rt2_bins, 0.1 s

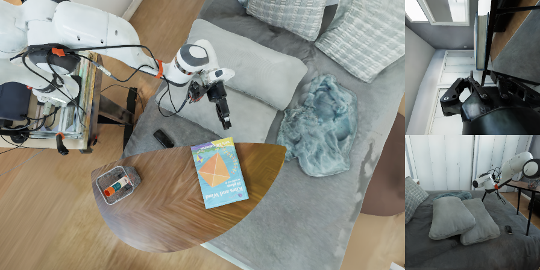R 837 -225 -1, 31 -95 -4, 1 4 -100, 55. Camera 742 -342 622, 0 13 -99, 100 2 0

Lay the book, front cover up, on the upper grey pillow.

0 130 124 128 128 128 128 98
